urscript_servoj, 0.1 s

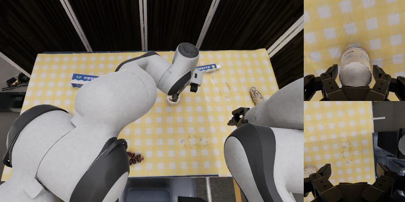R joints -1 -40 -1 -153 0 112 44, 325 -257 309, -4 1 -100, -100 0 4, 85. L joints -23 38 -9 -97 8 134 17, 578 -100 80, -1 0 -100, -99 14 1, 67. Camera 220 -5 853, 37 2 -93, 7 -100 0
servoj([-0.0148, -0.6917, -0.0157, -2.6780, -0.0026, 1.9481, 0.7685]) # right
rq_move(0) # right
servoj([-0.4042, 0.6694, -0.1623, -1.6930, 0.1383, 2.3472, 0.3006]) # left
rq_move(55) # left

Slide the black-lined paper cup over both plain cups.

servoj([-0.4028, 0.6577, -0.1642, -1.6937, 0.1360, 2.3369, 0.3022]) # left
rq_move(29) # left
